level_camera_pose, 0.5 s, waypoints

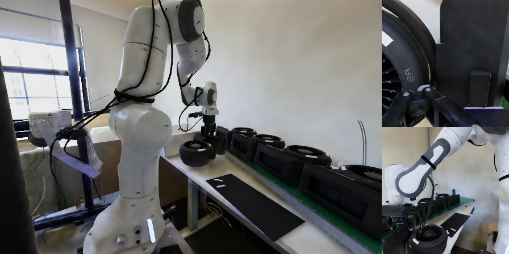R 112 267 917, 2 100 3, 57 -4 82, 78. Camera 381, 0 20 98, 100 -1 0
R528567479502600503557496582078

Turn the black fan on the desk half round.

R528572480501600501558499581065
